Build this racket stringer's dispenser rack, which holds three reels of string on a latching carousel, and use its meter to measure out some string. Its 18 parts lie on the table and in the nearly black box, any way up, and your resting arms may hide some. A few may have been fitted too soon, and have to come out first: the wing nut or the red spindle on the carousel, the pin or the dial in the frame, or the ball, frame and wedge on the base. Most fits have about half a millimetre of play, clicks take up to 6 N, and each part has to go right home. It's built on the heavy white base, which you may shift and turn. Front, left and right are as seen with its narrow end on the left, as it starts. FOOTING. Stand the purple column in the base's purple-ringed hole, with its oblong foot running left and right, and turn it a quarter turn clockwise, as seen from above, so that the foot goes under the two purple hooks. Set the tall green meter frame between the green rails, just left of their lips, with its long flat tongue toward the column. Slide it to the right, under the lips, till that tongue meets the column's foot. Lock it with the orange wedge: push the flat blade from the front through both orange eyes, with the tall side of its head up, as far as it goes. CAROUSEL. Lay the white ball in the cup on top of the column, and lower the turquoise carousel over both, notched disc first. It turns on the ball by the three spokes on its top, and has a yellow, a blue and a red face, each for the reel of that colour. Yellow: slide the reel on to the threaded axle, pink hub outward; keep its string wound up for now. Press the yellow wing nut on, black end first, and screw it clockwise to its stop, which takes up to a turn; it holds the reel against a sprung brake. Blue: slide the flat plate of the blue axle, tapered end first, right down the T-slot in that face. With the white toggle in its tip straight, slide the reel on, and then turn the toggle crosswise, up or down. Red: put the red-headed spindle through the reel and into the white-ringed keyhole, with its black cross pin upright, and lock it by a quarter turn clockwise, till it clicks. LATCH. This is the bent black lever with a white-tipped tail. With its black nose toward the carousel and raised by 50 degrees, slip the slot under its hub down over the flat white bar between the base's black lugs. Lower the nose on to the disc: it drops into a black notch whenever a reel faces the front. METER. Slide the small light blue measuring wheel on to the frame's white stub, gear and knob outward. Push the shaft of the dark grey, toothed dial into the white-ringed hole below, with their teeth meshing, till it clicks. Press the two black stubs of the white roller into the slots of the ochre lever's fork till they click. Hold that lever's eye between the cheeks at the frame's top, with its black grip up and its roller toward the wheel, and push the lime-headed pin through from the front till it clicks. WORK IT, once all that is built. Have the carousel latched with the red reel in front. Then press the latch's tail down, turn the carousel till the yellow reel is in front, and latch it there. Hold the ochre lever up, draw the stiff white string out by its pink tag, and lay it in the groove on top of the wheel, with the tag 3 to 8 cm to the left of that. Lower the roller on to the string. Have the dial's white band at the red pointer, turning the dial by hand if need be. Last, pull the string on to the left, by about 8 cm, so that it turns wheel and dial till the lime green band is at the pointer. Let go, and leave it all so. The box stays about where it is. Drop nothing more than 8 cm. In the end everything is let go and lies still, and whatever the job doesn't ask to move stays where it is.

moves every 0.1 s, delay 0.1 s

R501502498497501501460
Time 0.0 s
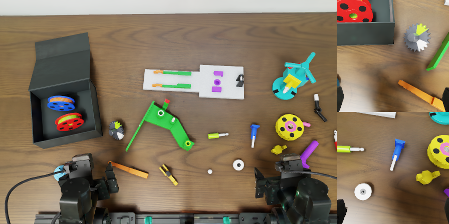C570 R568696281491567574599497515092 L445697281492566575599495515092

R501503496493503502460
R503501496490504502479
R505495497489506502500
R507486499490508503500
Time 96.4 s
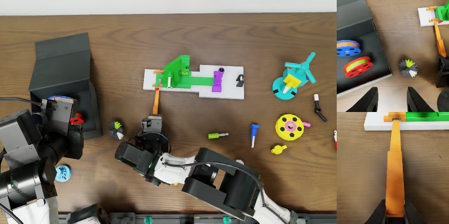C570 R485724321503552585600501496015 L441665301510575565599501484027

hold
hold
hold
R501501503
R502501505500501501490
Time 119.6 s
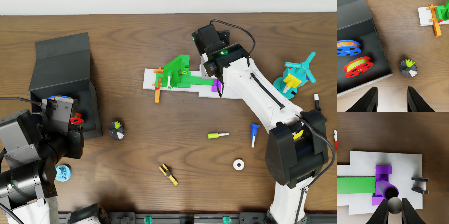C570 R539696358523586545597476496013 L441664301510575565599501484027

R502507501
R501504501
hold
hold
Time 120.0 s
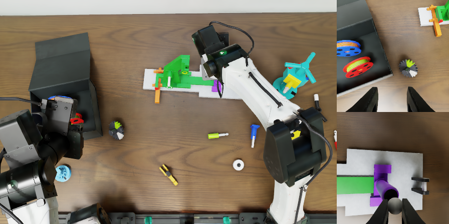C570 R539698358524587544597475497013 L441664301510575565599501484027

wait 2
R500500502499501500490
R501501503
R500503504
R499502505
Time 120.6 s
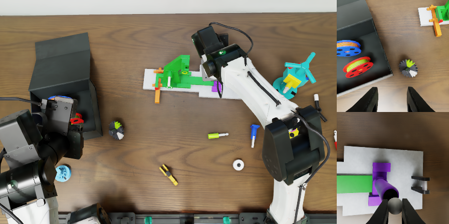C570 R539699357525587542596474497013 L441664301510575565599501484027

R498499505
R498498504
R499498503
R499498503
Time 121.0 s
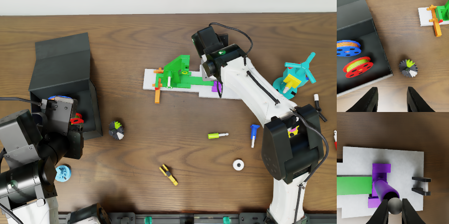C570 R540700358525587542596474497013 L441664301510575565599501484027

R499498503
R499498503
R499498502
R499498502
R499498502
R499498502
R499498502
R499498501
R499498501
R499498500
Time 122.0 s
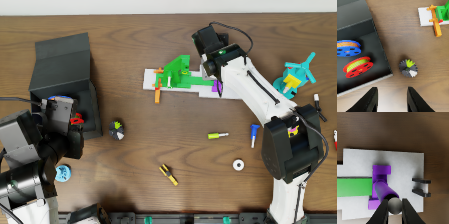C570 R540700358525587543597474497013 L441664301510575565599501484027

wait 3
R499499500500500501514
R499499500500500501514
R499499500500500501511
hold
hold
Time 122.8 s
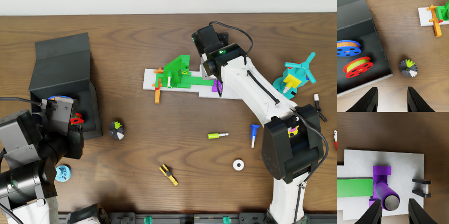C570 R539700359524587543597474497025 L441664301510575565599501484027

hold
hold
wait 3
R489477498504498502500
R477455497507497503500
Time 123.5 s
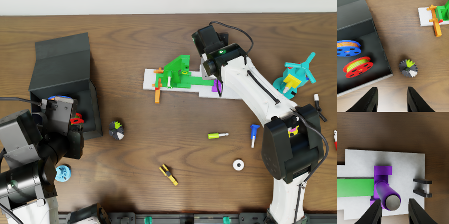C570 R539700359524587543597475497025 L441664301510575565599501484027

R486439494505498504500
R497427493504499504500
R517440496497498505500
R530460501490497506500
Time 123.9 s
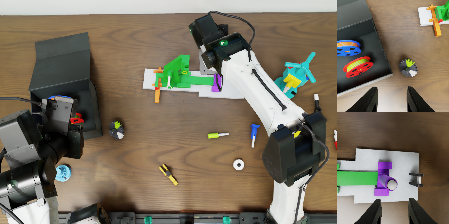C570 R537685357522588542597477498025 L441664301510575565599501484027

R529480502489495505500
R527496504488492507500
R527508500485489508500
R525509500485489509500
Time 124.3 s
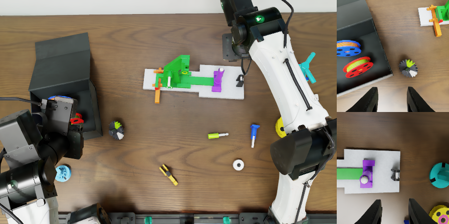C570 R548674358518592535598482498025 L441664301510575565599501484027

R529505501488489511517
R528503500490488514517
R525504499492488514508
R526504500495487516500
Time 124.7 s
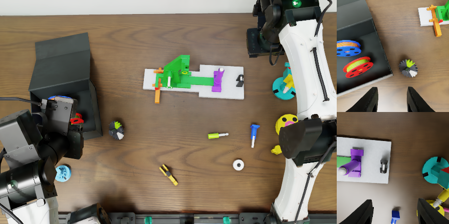C570 R563674358505597522600494504042 L441664301510575565599501484027

R526504500497486517500
R522503500497487516500
R524504501500487517500
R524505503503487519500
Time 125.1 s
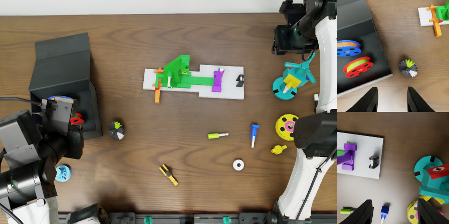C570 R575673358492598519599507509042 L441664301510575565599501484027

R519505502504488517500
R521505501506489517500
R522504499508489518500
R517504500507490516500
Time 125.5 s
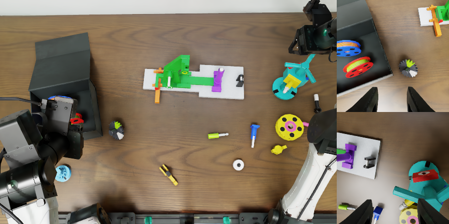C570 R588673358474594523596523515042 L441664301510575565599501484027

R520507495508491517500
R521509491509491519500
R515507490508491517500
R518501486510493517500
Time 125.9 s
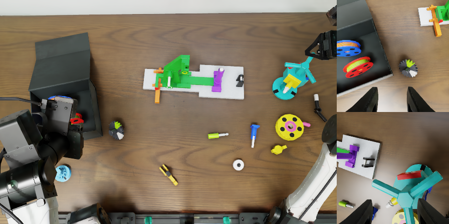C570 R599674356460587530591536520042 L441664301510575565599501484027

R516501482511494519500
R509502483509494517500
R511498478512497518500
R510494475514498519500
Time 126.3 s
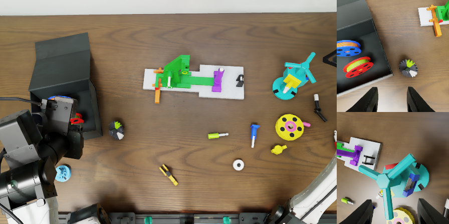C570 R609675351448577536585547523042 L441664301510575565599501484027

R504492480512498516500
R505486480516501514500
R501486479518503515500
R491496482517505518500
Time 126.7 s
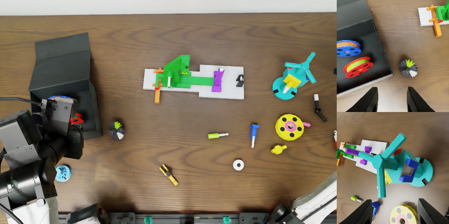C570 R615677343437565543577559523042 L441664301510575565599501484027

R488502487515506518500
R482502493511504516500
R479497500508502511500
R480493504507500506500
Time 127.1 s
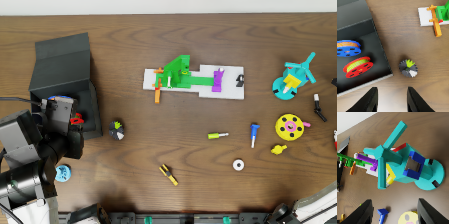C570 R614683339432550553569568524042 L441664301510575565599501484027

R480491505505500504500
R480492504503500504500
R479494504501499505500
R480494503501499505500
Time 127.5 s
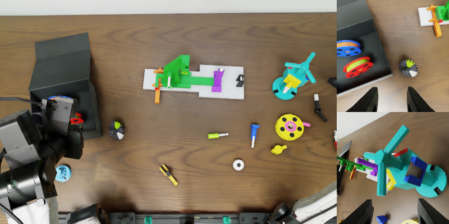C570 R612683341432547556568568526042 L441664301510575565599501484027

R481495503502499504500
R481496502501499504500
R482494501501499503500
R484492500502499503500
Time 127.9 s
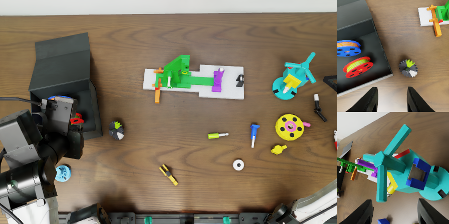C570 R610685342431547556567569525042 L441664301510575565599501484027

R486491498502499503500
R487491498502498503500
R488491498502498502500
R488491499503498502500
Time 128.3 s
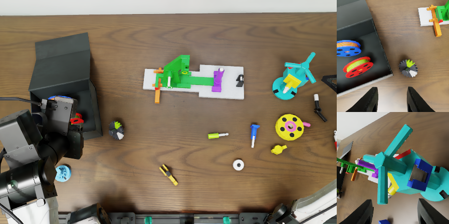C570 R609685342431547556567570525042 L441664301510575565599501484027

R490492499503499502500
R493495499
R497498499
hold
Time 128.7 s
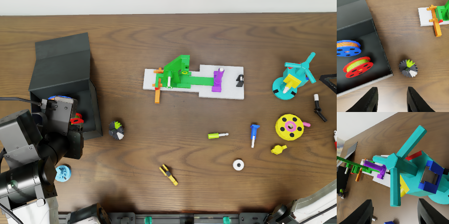C570 R606682342430544556565571527042 L441664301510575565599501484027

hold
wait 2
R493506505499499499500
R487509510498498499500
R483510511496498500500
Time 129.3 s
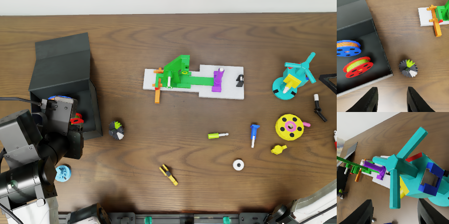C570 R605683343429543556566570529042 L441664301510575565599501484027

R489508507496500500500
R493508505496501500500
R495507504496502500500
R494506504496502500500
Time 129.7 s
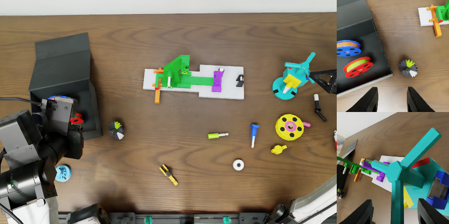C570 R601686346428544554565570530042 L441664301510575565599501484027

R496504502496502500500
R497504502496502500500
R497504503497501500500
R495505504497501500500
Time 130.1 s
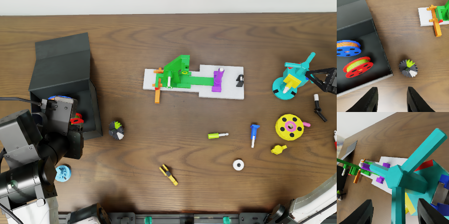C570 R599687347428544554565570529042 L441664301510575565599501484027

R495506504
R497505502497501500500
R500503500497502500500
R502502500497502499500
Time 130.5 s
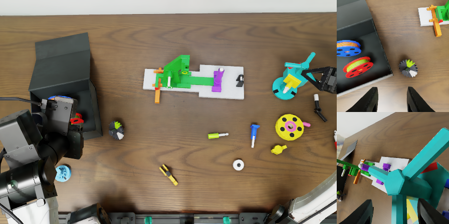C570 R597688349428544554564571529042 L441664301510575565599501484027

R502501500498501499500
hold
hold
hold
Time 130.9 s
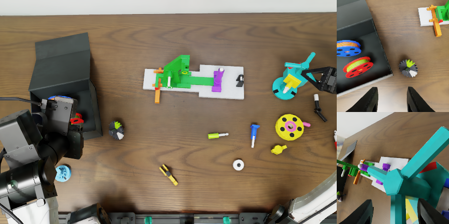C570 R597688349428544554565571528042 L441664301510575565599501484027

R501500500499501499460
R501499500499501499460
R501499500500501500483
R500498501500500500489
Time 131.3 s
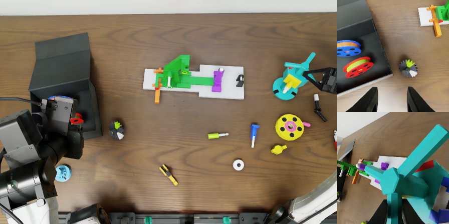C570 R597689349429546554565571527012 L441664301510575565599501484027

R500499500501500500488
R500498501501500500488
hold
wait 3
R502482504503500498490
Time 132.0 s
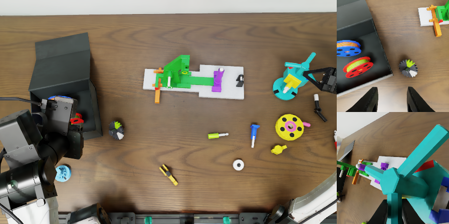C570 R597689349429546554565571526013 L441664301510575565599501484027

R504466507504500497490
R497459510499500495490
R490456513495501494490
R482469514489502492490
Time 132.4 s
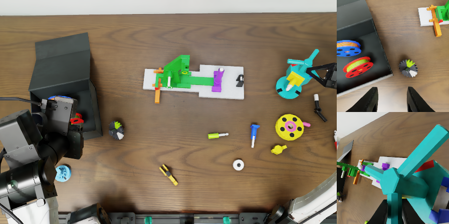C570 R597683350431550552568569524013 L441664301510575565599501484027

R479482513484505492490
R481494512481508491490
R483498511479511489490
R485496510481514488490
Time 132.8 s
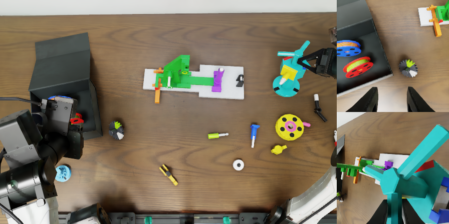C570 R589678353437564544575566512013 L441664301510575565599501484027

R487494511482516486490
R489493511484518485490
R490490511486520484490
R490492509488522484490
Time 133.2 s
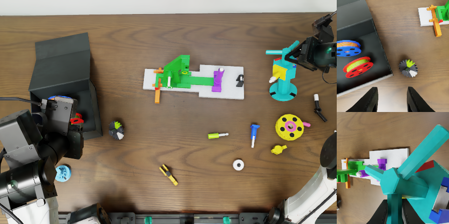C570 R581679356451580536583555491013 L441664301510575565599501484027

R491492508489523483490
R492490509493525483490
R494489510495527482490
R495488510498528482490
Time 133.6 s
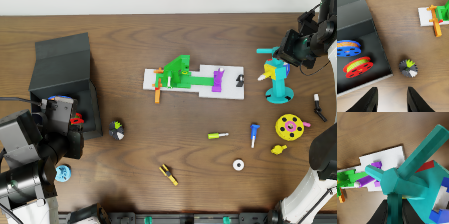C570 R573679357470590532587539470013 L441664301510575565599501484027

R495486510501529481490
R495480512506529482490
R495474514510529482490
R495469514513529484490
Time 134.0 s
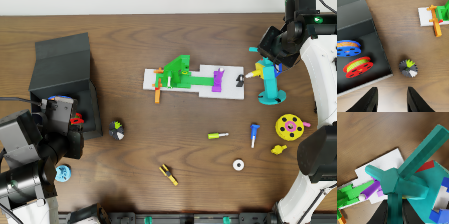C570 R565678359491594534584525451013 L441664301510575565599501484027

R495466513515529485490
R495464513518529487490
R494463512521529488490
R493461510523528489490
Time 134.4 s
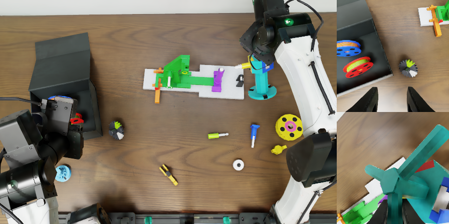C570 R558674361508591542575522438013 L441664301510575565599501484027

R493460508523527490490
R493460505524526492490
R493459505526526493490
R492458503528525495490
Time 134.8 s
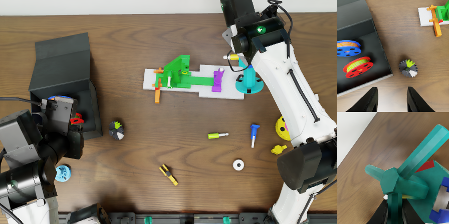C570 R548667362525580555562531428013 L441664301510575565599501484027

R491457500528524496490
R491459497529523497490
R492462495528523498490
R493468492527521499490
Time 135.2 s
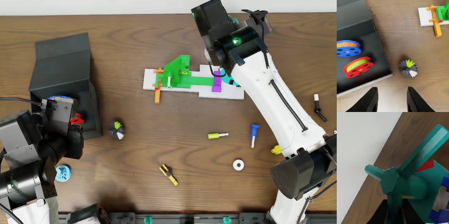C570 R539658361533566567549549428013 L441664301510575565599501484027

R497475491525520499490
R501480492521517498490
R507488494516514497490
R511494496512511496490
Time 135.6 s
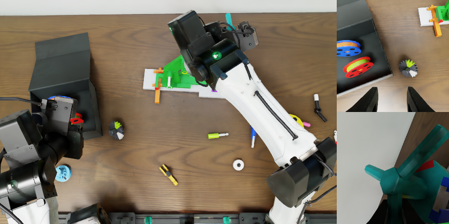C570 R532654359539555574538564433013 L441664301510575565599501484027

R513497497508509495490
R511497497507508494490
R509497497507507495490
R508497497506507495490
